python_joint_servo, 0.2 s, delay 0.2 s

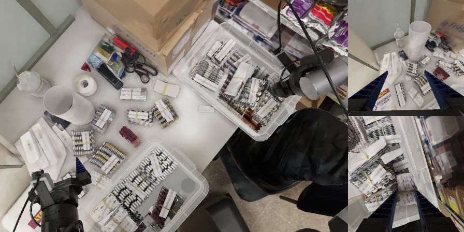R joints -49 -94 69 -85 -102 46 -92, 357 -507 99, 25 1 -97, 7 -100 0, 47. L joints -8 9 8 -137 15 83 92, 441 231 208, 81 -10 -57, -13 -99 -1, 103. Camera 303 -71 1105, 13 -7 -99, -46 -89 0
right.servo_j([-0.847, -1.636, 1.203, -1.482, -1.772, 0.802, -1.598])
right.gripper.move(0.047)
left.servo_j([-0.132, 0.161, 0.145, -2.399, 0.258, 1.440, 1.613])
left.gripper.move(0.103)

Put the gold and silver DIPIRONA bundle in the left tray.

right.servo_j([-1.009, -1.624, 1.146, -1.559, -1.688, 1.005, -1.418])
